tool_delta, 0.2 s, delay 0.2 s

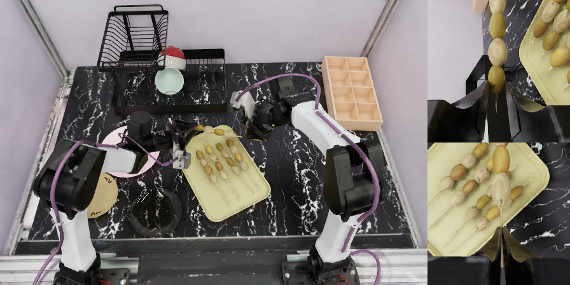R 91 825 537, -68 71 18, 26 0 97, 1. L -70 839 571, 92 22 32, -8 91 -41, 22. Camera 956, -1 85 53, 100 1 0

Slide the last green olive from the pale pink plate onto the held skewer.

R499505500496499501499 L509512476495490487509
